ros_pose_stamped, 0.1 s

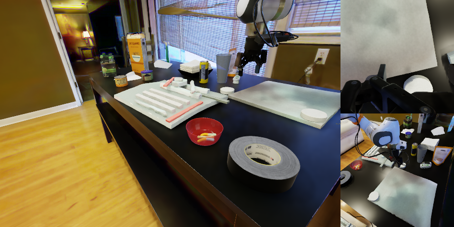R 568 -265 123, 1 -1 -100, 37 93 0, 88. Camera 180 503 337, 71 -53 -46, -62 -78 -6
pose: {position: {x: 0.5676, y: -0.2648, z: 0.1228}, orientation: {x: 0.186, y: 0.982, z: -0.003, w: 0.006}}
gripper: {position: 0.0881}

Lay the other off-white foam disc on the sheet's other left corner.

pose: {position: {x: 0.6259, y: -0.2734, z: 0.0992}, orientation: {x: 0.199, y: 0.980, z: 0.002, w: -0.003}}
gripper: {position: 0.0883}
